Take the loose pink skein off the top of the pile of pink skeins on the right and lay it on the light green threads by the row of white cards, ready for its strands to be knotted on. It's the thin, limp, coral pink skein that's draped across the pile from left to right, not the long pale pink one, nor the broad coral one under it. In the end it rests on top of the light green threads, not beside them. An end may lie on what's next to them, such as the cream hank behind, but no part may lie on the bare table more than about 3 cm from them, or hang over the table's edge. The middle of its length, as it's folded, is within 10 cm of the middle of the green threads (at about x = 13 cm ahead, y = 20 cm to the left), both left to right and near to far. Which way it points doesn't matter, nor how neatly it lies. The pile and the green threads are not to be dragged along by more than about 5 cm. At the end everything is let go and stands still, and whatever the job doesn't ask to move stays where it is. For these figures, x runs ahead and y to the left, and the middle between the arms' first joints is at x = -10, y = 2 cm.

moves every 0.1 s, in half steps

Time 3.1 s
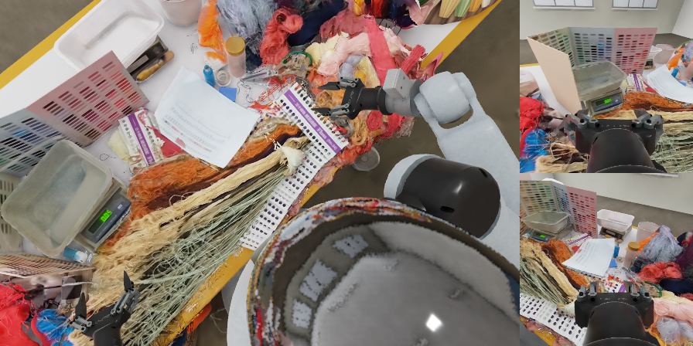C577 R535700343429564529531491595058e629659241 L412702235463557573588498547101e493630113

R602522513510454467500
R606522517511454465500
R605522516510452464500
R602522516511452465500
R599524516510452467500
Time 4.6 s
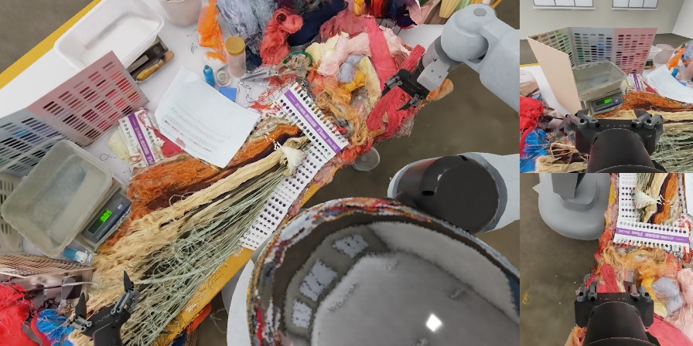C577 R591722349484599496421489561057e646619280 L412702235463557573588498547101e493630113

hold
hold
hold
hold
R500520503502500501506
R500538506502500501506
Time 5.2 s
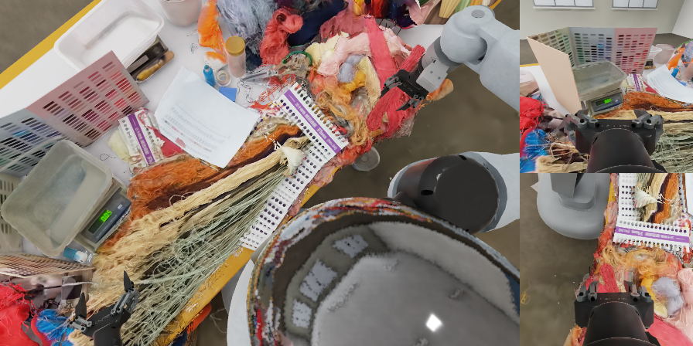C577 R591724350483598497421488561059e646618281 L412702235463557573588498547101e493630113

R504560501502500501505
R502572504504498501500
R501572498
R498566499502500501500
R497558500
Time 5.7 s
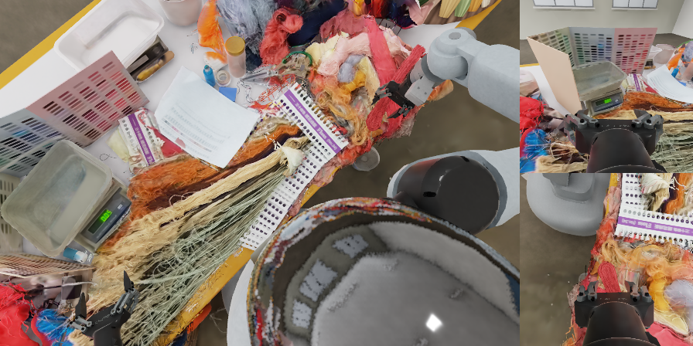C577 R590740351481598499421485560062e645620287 L412702235463557573588498547101e493630113

R498552496
R496538499
R497530497
R500518500500500500466
R501514498500500500464
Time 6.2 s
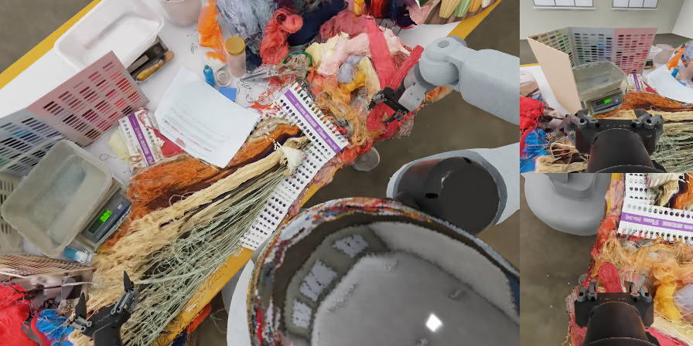C577 R591746350482598498421487559052e644621290 L412702235463557573588498547101e493630113

R499512502500500500469
R488514511502500501485
R500500500500500500494
R500500500
R503502497
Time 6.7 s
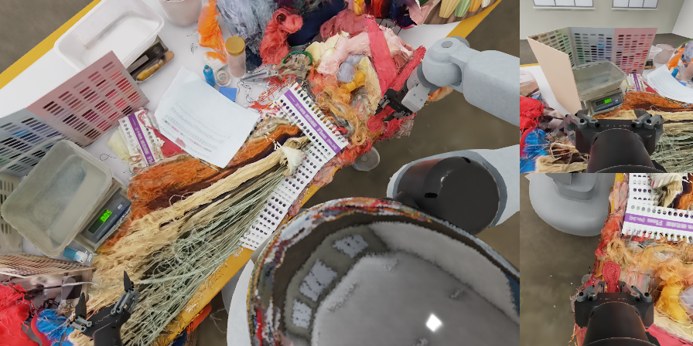C577 R592745349483599497421488560029e644621289 L412702235463557573588498547101e493630113

R504500498
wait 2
R504504495498500499495
R506508492498500499495
R505508491
R505506494498500499474
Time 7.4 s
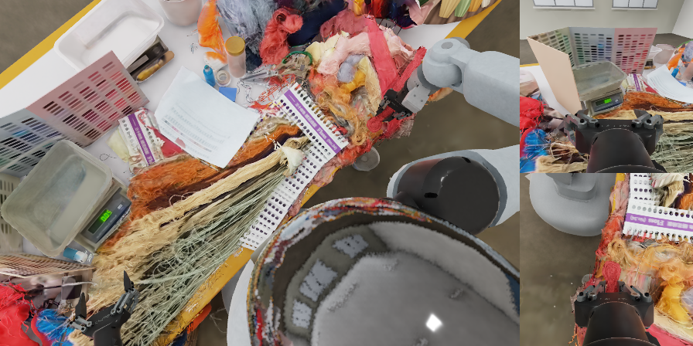C577 R592746348483599497420488559025e645621288 L412702235463557573588498547101e493630113

R504504495498500499474
R504504495498500499477
R504504495498500499477
R504504495498500499477
R504502495
R504502495
R503502497
R503502497
R503502497
R504502498
R504502498
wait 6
R501490498
R501478498
R492456506
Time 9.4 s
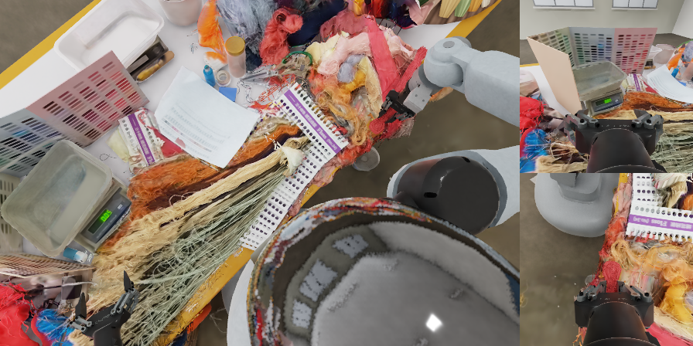C577 R594744346485599495420491560024e645621288 L412702235463557573588498547101e493630113

R478440520
R472456524506498505490
R481480513505498504490
R489492507
R487492510
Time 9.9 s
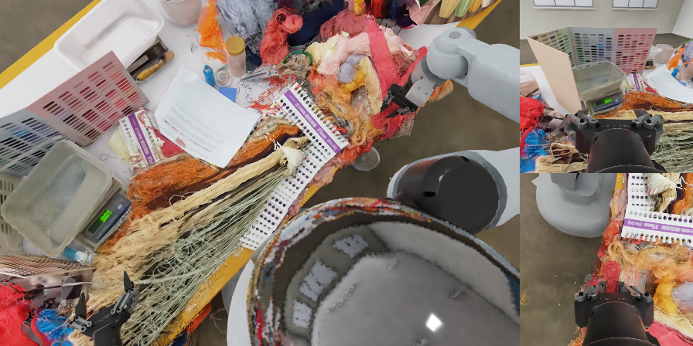C577 R593738348485599495420491560024e645620286 L412702235463557573588498547101e493630113

R487494510
R487494510
R489494507
R490496505
R495498503
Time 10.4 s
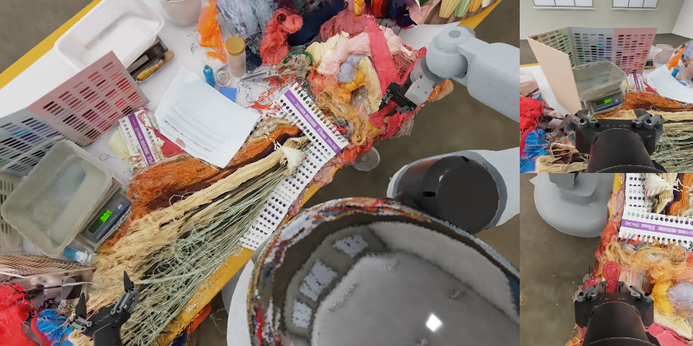C577 R591738349484599496420489559024e645620286 L412702235463557573588498547101e493630113

hold
hold
hold
hold
hold
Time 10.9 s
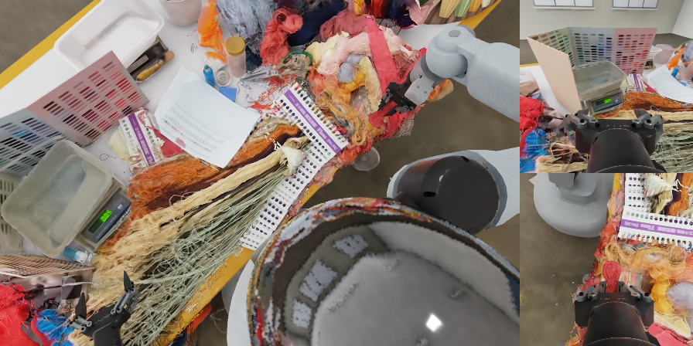C577 R591738349484599496420489559024e645620286 L412702235463557573588498547101e493630113

hold
hold
hold
hold
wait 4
R499478504503502505490
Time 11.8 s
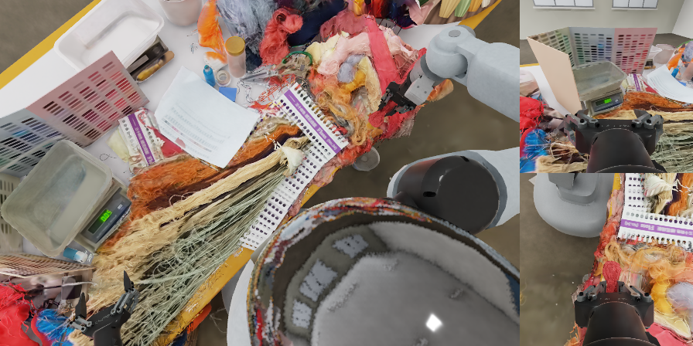C577 R591737349483599497420488559024e645620285 L412702235463557573588498547101e493630113

R497458510505506512490
R497428516506510521490
R498406521509514526490
R501390527512516529490
R499386526513516532490
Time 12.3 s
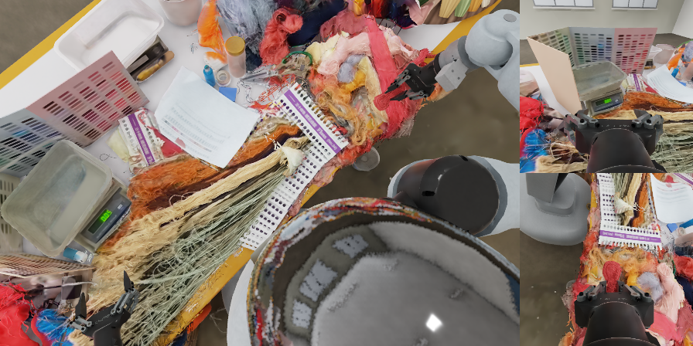C577 R588715354461592507432467566024e647621269 L412702235463557573588498547101e493630113

R498380527515512531490
R502376525519508530490
R501368524524504528490
R500366521526502528490
R500364521526500528490
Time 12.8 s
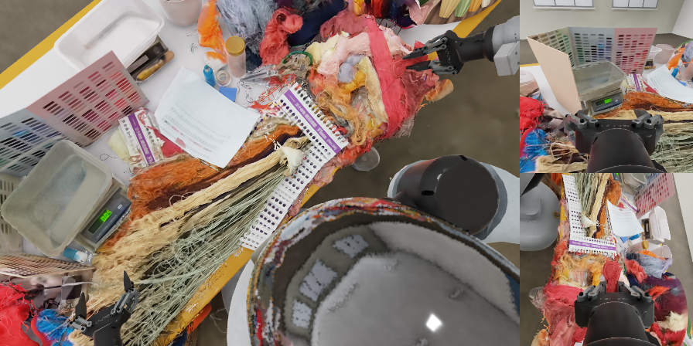C577 R586682360438574525449438559024e646624254 L412702235463557573588498547101e493630113

R503364521526500528490e486556467
R505364522526500528490e478604486
R501358527530500533490
R498358524530500533490
R496360520531502532490
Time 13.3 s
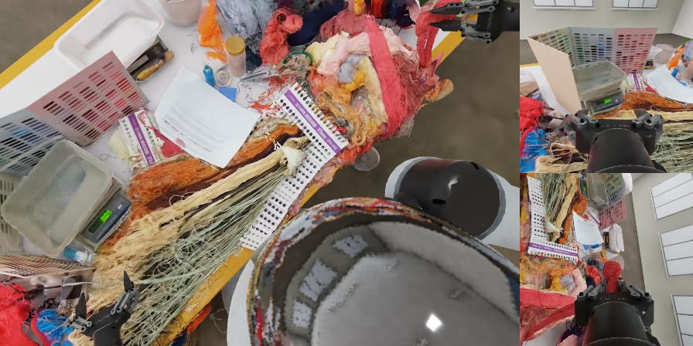C577 R585647365421547538468414540024e641642252 L412702235463557573588498547101e493630113

R485364505531500534490
R475366495534500537490
R460382479534498537490
R445392466531496537490
R427412446519480527490
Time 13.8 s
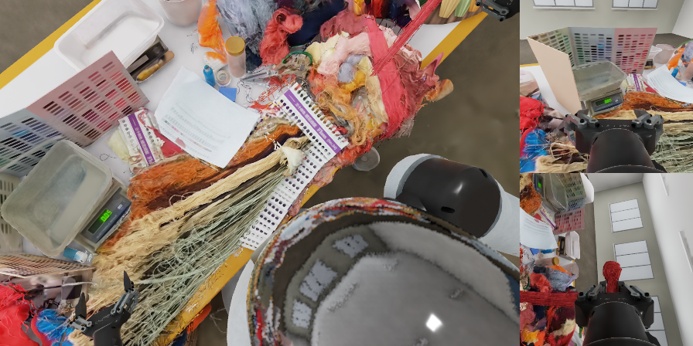C577 R575615360410508543498401514024e634657253 L412702235463557573588498547101e493630113

R412426431507466514490e503506534
R403452423500464506490e503506537
R401464416502466507490
R400486410502468507490 L495498493
R397496408500468506490 L489496488
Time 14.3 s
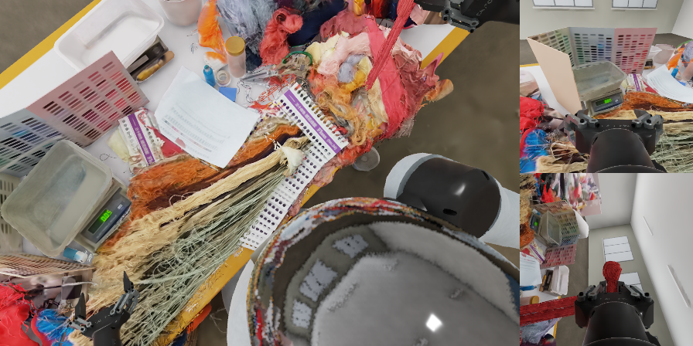C577 R551605340401499515503401512024e633660258 L411702234463557573588498547101e493630113

R399504406500470506490e471546515 L477492475
R397508405500472506490e462556520 L467488464
R398512403502472507490 L458486454
R398518403500470506490 L455484448
R401528406500470506490e456550515 L452482446
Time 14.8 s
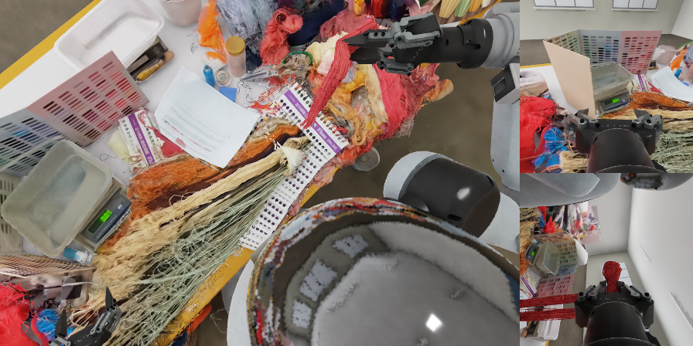C577 R526608317401494490505401513024e627669261 L403698225463557573589497546101e494627112

R403536404500470506490e443562517 L452482446
R406542407493468502490 L455486451
R409548410487468494490 L459488455
R413560413477468481490 L471490470
R416564413472468474490e511490562 L478492479
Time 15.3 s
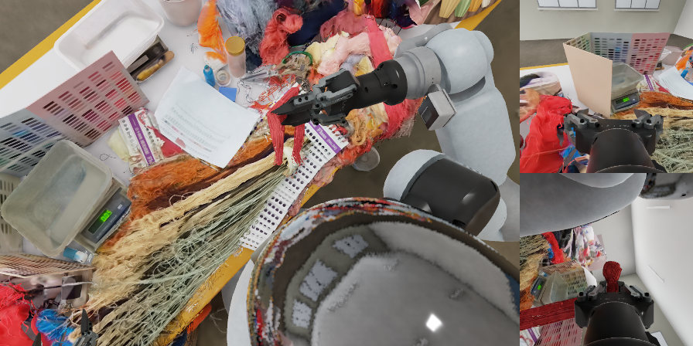C577 R503620295406498466493403525024e621675268 L394695215463557573588498547101e494626112

R422574418472468471490e508488575 L492496491
R425578421472468474490 L495500496
R432584426471468473490
R435590432471470473490
R434594436472470471490
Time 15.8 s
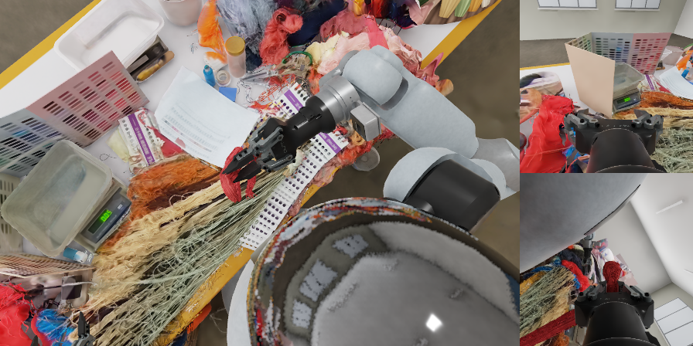C577 R485641277419507442462417541024e619673289 L393695214462557573588498547101e493625112

R434594436472470471490
R434596439472470471490
R434596439472472471490
R432596437475476474490
R432594437478478473490
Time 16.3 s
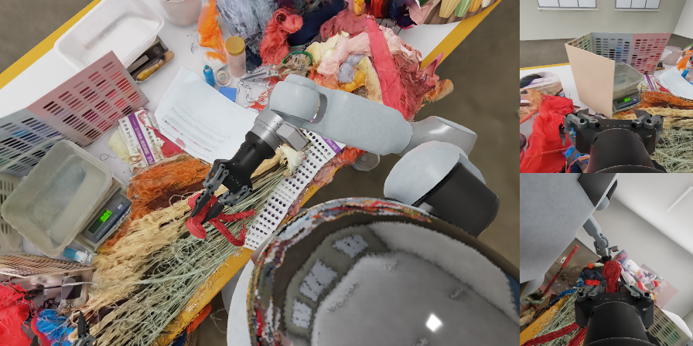C577 R468664261438509422434440546023e600682303 L393695214463557573588498547101e493625112

R434592442489488473490
R434592444499500473490
R438586440502504476490
R440586438501502474490
R438586440501502474490
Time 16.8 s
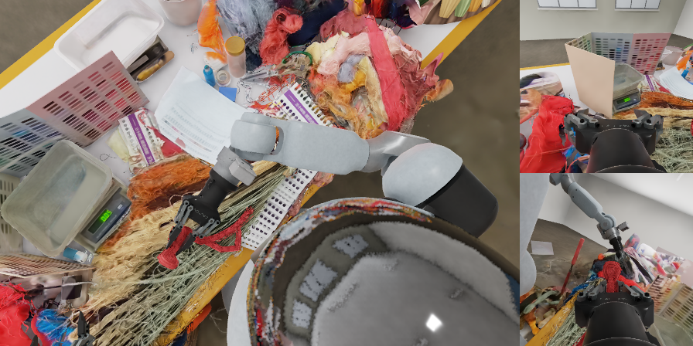C577 R452686246441522422422457546023e582691299 L393695214463557573588498547101e493625112

R438588440502502476490
R440588438502502476490
R440588438504504474490
R440590438504504474490
R440590438502502476490
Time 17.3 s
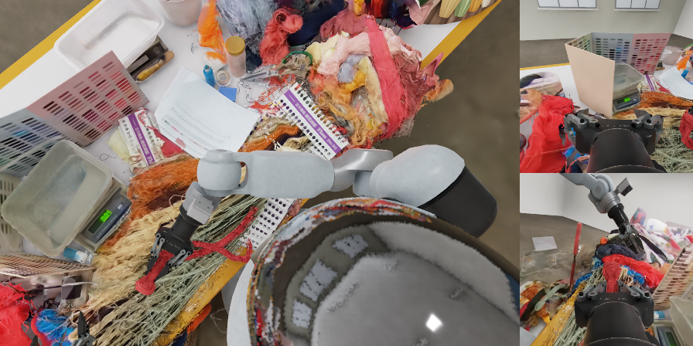C577 R436707232445537425417473548023e565696292 L393695214463557573588498547101e493625112

R440592441502502473490e422504496
R440592441502502473490e418498501
R446586443505504475490
R447582445505506478490
R455570448504510483490e443496483
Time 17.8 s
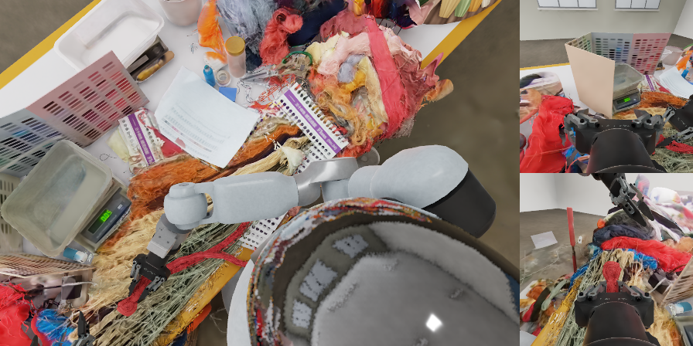C577 R421726218449549429416488553023e547696288 L393695214463557573588498547101e493625112

R457564455504512485490e452494488
R468554460508508488490
R471544463506508490490
R478534473504506493490
R486534483505504494490
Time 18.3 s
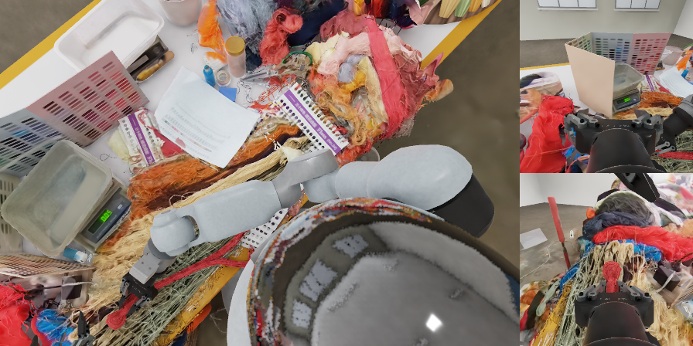C577 R412736209447555435420494560023e536693291 L393695214463557573588498547101e493625112

R494522492504502495490
R503514497e484488518
R503508500
R504508501
R503508503
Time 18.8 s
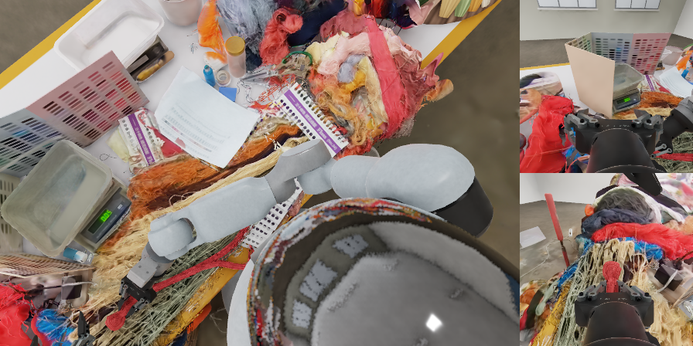C577 R412738209448556436420494560023e532691295 L393695214463557573588498547101e493625112

R502506501
R503506500
R503504500
hold
hold
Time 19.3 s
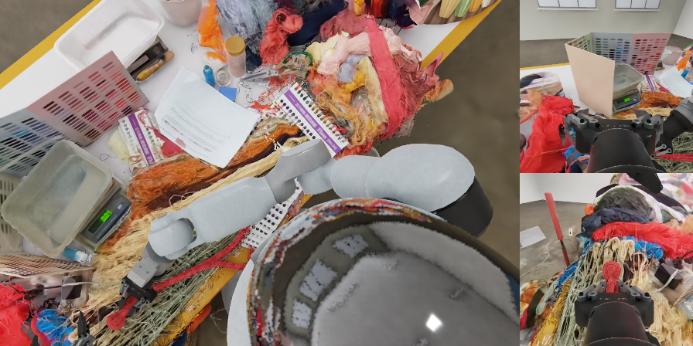C577 R412738209448556436420494560023e532691295 L393695214463557573588498547101e493625112

hold
hold
hold
R508482509499498502490
R514464520
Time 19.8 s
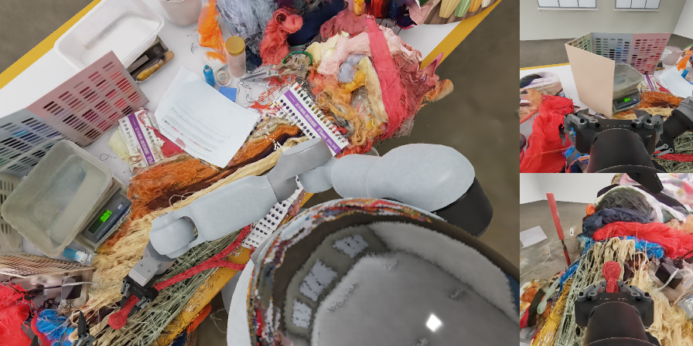C577 R414737210449557436420494559023e534690297 L393695214463557573588498547101e493625112

R524432536496498505490
R529404543492498509490
R534390553492500509490
R536384554491498508490e540476568
R538380554491498511490e538470569
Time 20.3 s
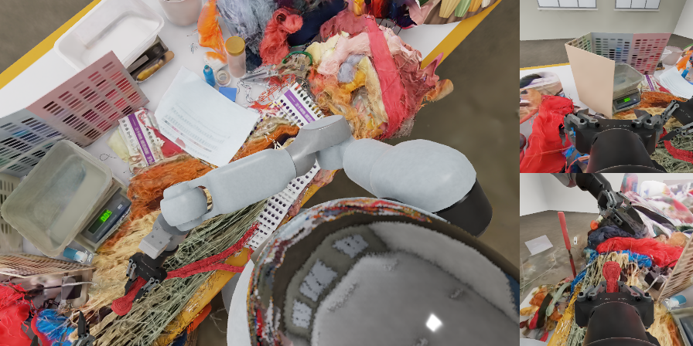C577 R423716222447550432419495559023e544687310 L393695214463557573588498547101e493625112

R539386559494498510490
R546388554492498509490
R543388557492498509490
R546392557494498508490
R547394559495500509490
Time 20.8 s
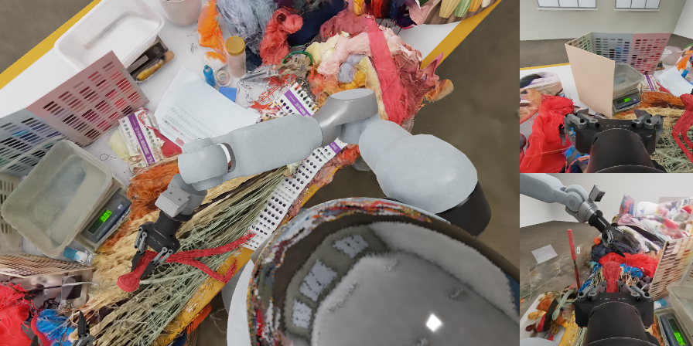C577 R435691237446543428418495558023e557680323 L393695214463557573588498547101e493625112

R550398558495502509490
R553402558496502507490
R556404558496502507490e563456540
R557406559496502507490e567448541
R557410559496502507490
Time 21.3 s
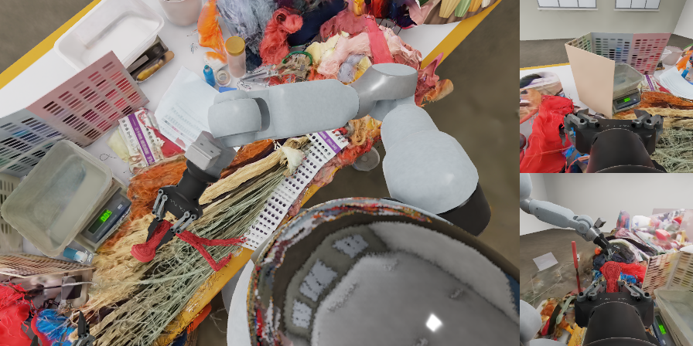C577 R449669252443538427420494559023e573670332 L393695214463557573588498547101e493625112

R557410559496502507490
R559412560496502507490
R562414560496502507490e581432522
R560424559496504507490e585426517
R556434558498504506490
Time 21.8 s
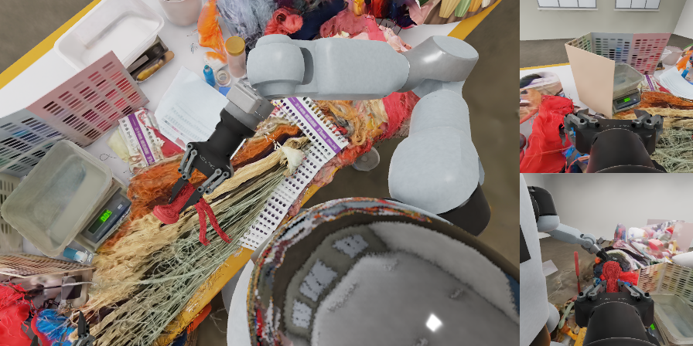C577 R464649268440532426421494561023e593654336 L393695214463557573588498547101e493625112

R554444551498506506490
R552448550498508506490
R555454547499508504490
R554458548499508504490
R554460548497506503490
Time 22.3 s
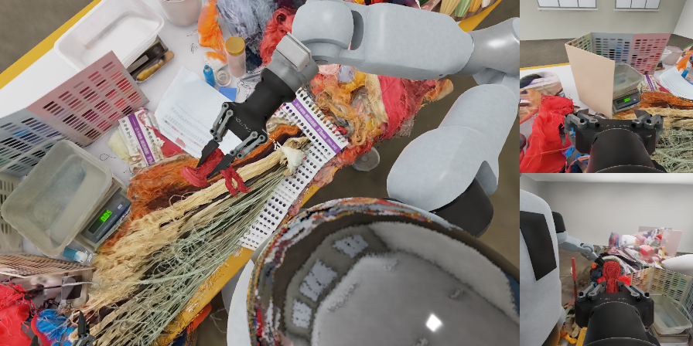C577 R478637281434527429426493566023e614633331 L393695214463557573588498547101e493625112

R554462548497506503490
R553466552499510502490
R554474551500510500490
R552486550500512497490
R551484548497512500490
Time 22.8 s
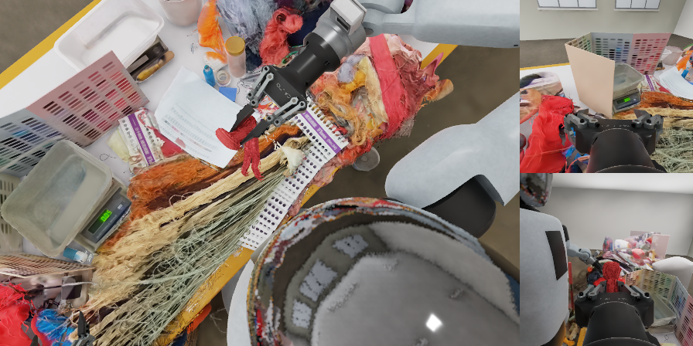C577 R492628293429523434431493572023e626585318 L393695214463557573588498547101e493625112

R544482540499510502490
R537484537499510502490
R528486526499508502490
R522488521
R511492509
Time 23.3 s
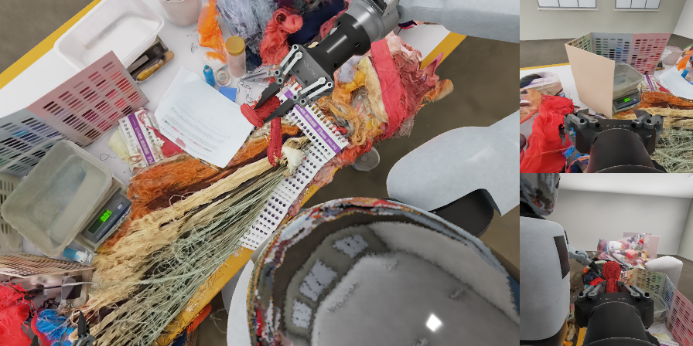C577 R499625300425522438436493576023e628575307 L393695214463557573588498547101e493625112

R502496504
hold
hold
hold
hold
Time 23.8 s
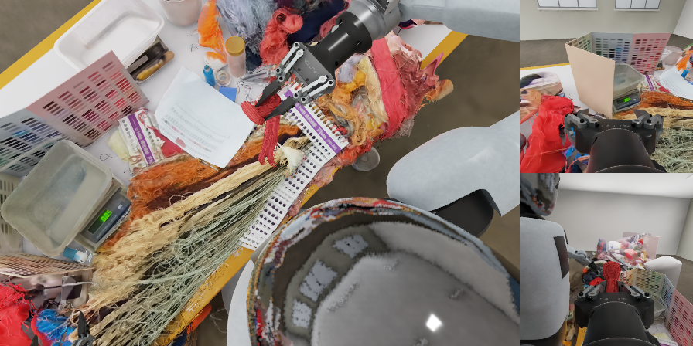C577 R500625300424522438436493576023e628575307 L393695214463557573588498547101e493625112

hold
hold
hold
hold
hold
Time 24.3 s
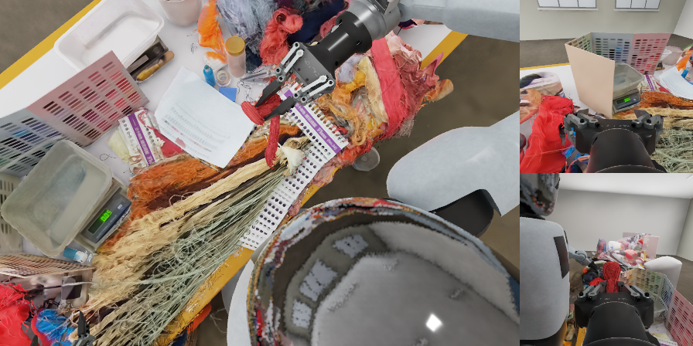C577 R500625300424522438436493576023e628575307 L393695214463557573588498547101e493625112

hold
hold
hold
hold
hold
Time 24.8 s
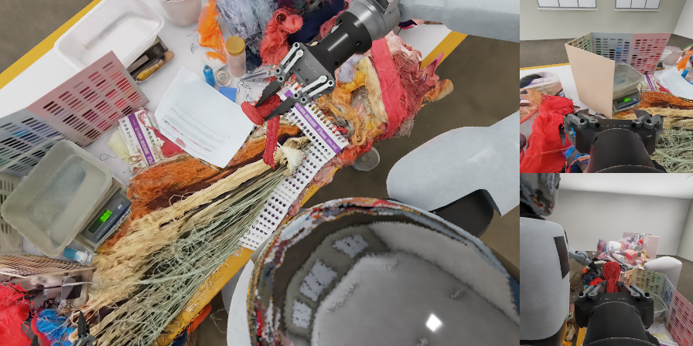C577 R500625300424522438436493576023e628575307 L393695214463557573588498547101e493625112

hold
hold
hold
hold
hold
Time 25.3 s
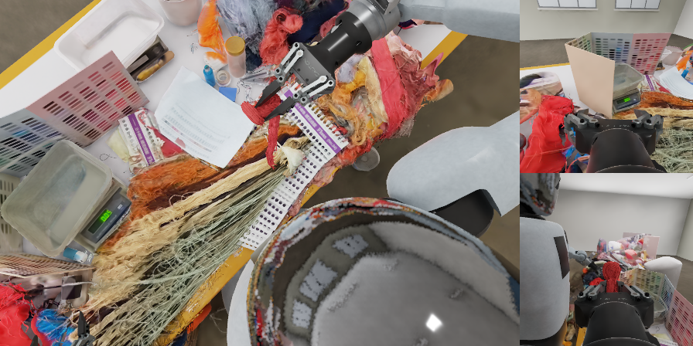C577 R500625300424522438436493576023e628575307 L393695214463557573588498547101e493625112

hold
hold
hold
hold
hold
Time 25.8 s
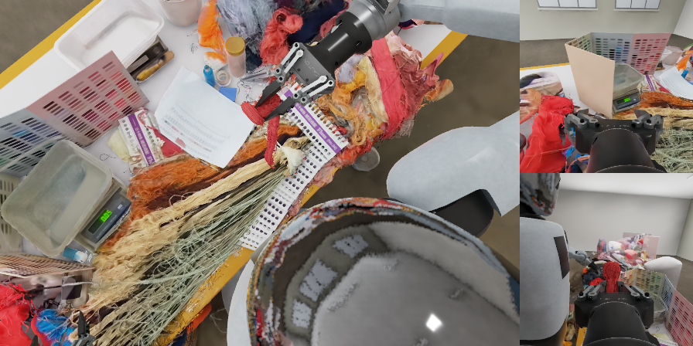C577 R500625300424522438436493576023e628575307 L393695214463557573588498547101e493625112

hold
hold
hold
hold
hold
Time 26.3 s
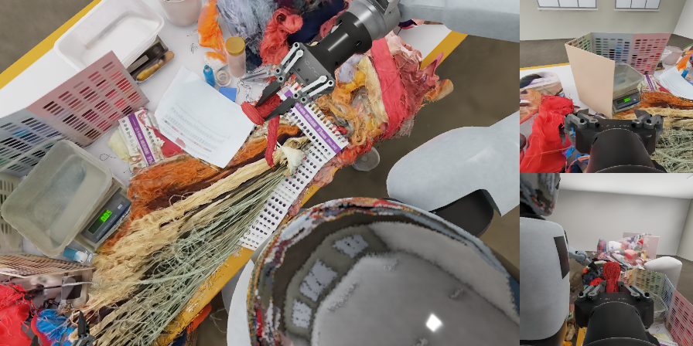C577 R500625300424522438436493576023e628575307 L393695214463557573588498547101e493625112

hold
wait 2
R492504491
R484510481
R476518469501496498490
R470522461503494497490
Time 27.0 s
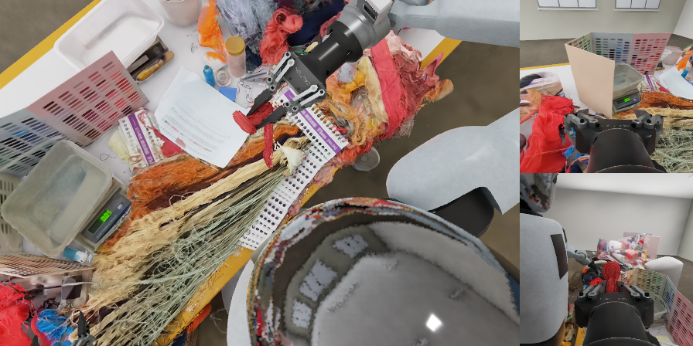C577 R495627296425522438435492576023e628580311 L393695214463557573588498547101e493625112

R462530455503492497490
R458538451503490497490
R453552450501490496490
R451560450503490497490
R449562449501490498490
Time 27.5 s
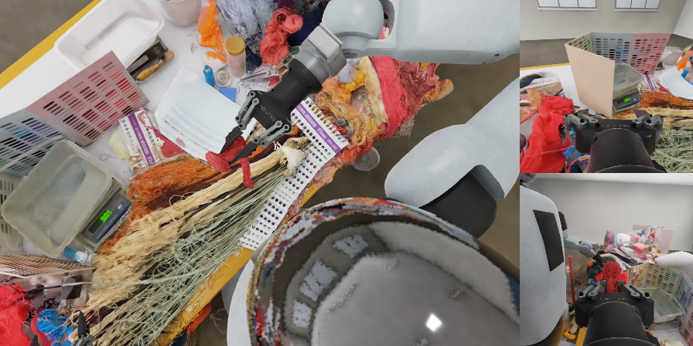C577 R484641285431528433429492570023e623609326 L393695214463557573588498547101e493625112

R445556451500490500490
R443554449499490502490e416700513
R445558453501490498490
R448564453501490496490
R446566452501490496490
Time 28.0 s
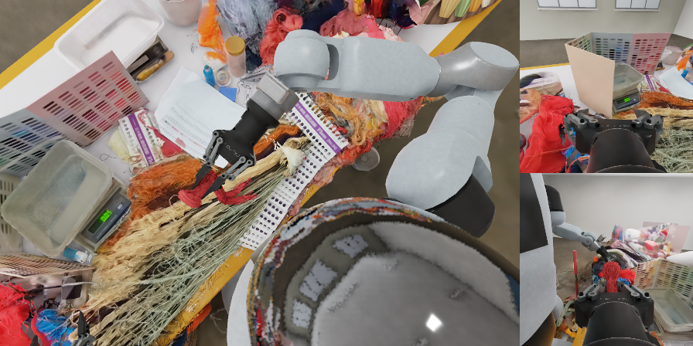C577 R470656272438530428423492563022e604654330 L393695214463557573588498547101e493625112

R448568450501492496490
R448570453504496495490
R448570453504498495490
R448570450502498494490
R448572450502498494490
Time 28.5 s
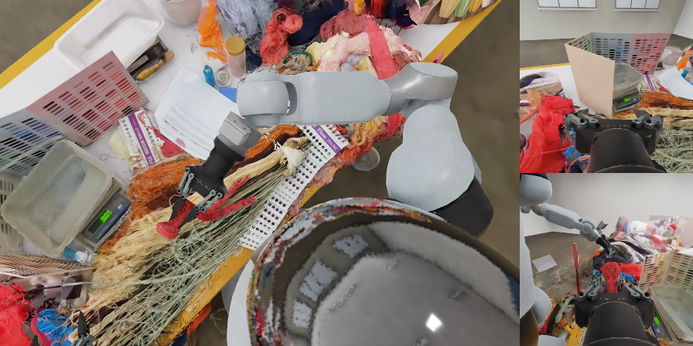C577 R457673260441534427421492560022e587668329 L393695214463557573588498547101e493625112

R448572453504498495490
R448574453505498494490
R448574453504498493490
R449574452502498494490
R449576452504500495490
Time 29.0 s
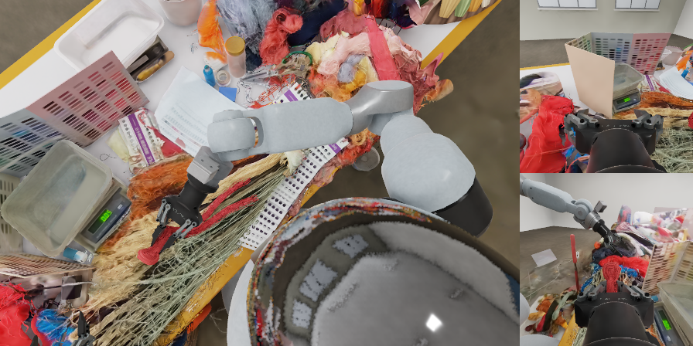C577 R443690248443539427419492559022e571678324 L393695214463557573588498547101e493625112

R451576450505500494490
R451576450505498494490
R451574453505498494490
R452574454505500494490
R455572454505502494490
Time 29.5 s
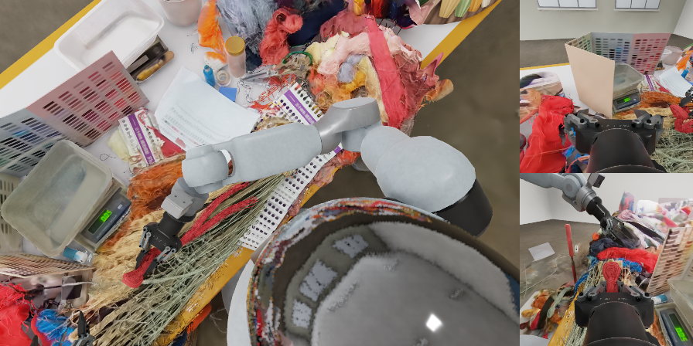C577 R431706235445544429419492558022e556684317 L393695214463557573588498547101e493625112

R458572454506502492490
R459572452506502492490
R459572452506502492490
R461572454506502492490
R461574454506502492490
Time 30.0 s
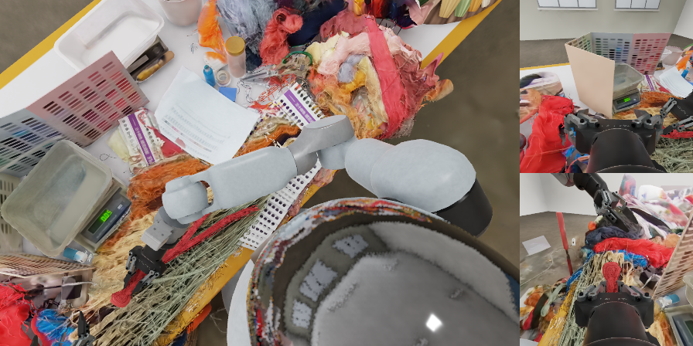C577 R419721223446549432419493559022e543688308 L393695214463557573588498547101e493625112

R462574452508502494490
R464572453508502494490
R470564458506500492490e450496473
R473558467505500494490e453492481
R478546479505502497490
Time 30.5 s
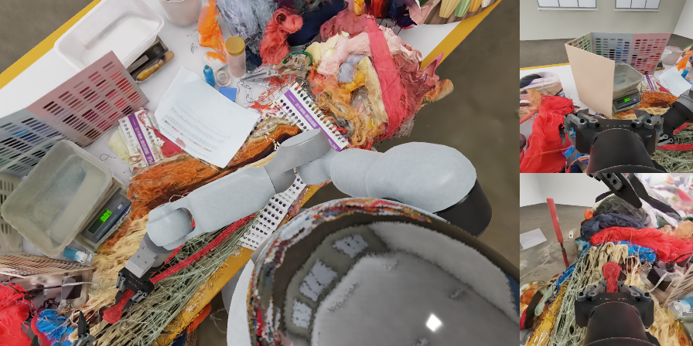C577 R410734212447555435420493559021e532688300 L393695214463557573588498547101e493625112

R486536483
R495522490
R500514497e488492508
R502510501e491492511
R503510505
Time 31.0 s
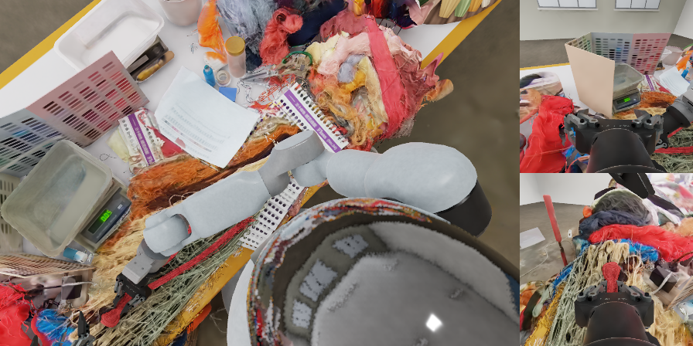C577 R409737210447555435420493560021e528688299 L393695214463557573588498547101e493625112

R503510505
R505510504
R503508503
R503506500
hold
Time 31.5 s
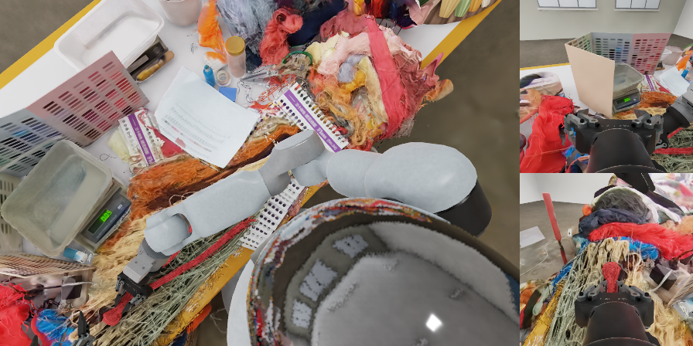C577 R409738211447556436420493560021e529688299 L393695214463557573588498547101e493625112

hold
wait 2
R503508497
R507516495
R505514497501500498540
R503508500501500498540e495496503
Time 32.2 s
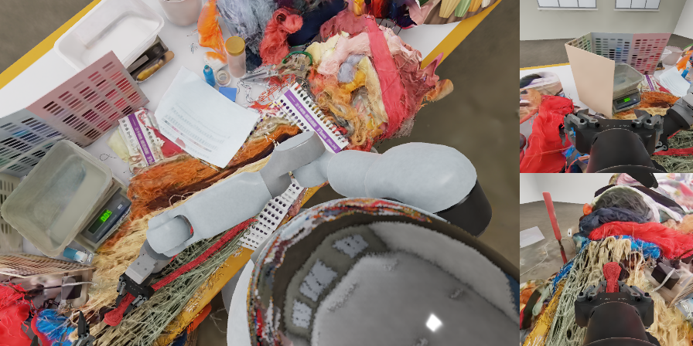C577 R410740210447556436420493560034e529688299 L393695214463557573588498547101e493625112

R503506500501498498540
R500500500500498500521
R500500500498500499508
hold
hold
